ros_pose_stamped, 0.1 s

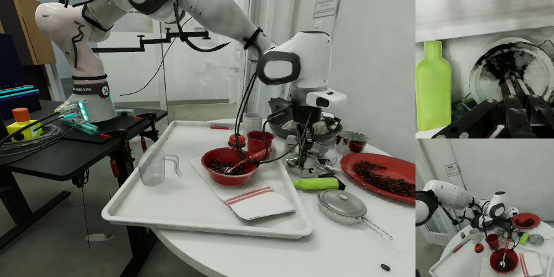R 784 -57 58, 12 1 -99, -5 100 0, 3. Camera 636 -673 362, -22 89 -41, 97 25 0
pose: {position: {x: 0.7842, y: -0.0572, z: 0.0580}, orientation: {x: -0.023, y: 0.998, z: 0.002, w: 0.058}}
gripper: {position: 0.0027}

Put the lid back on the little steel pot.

gripper: {position: 0.0302}
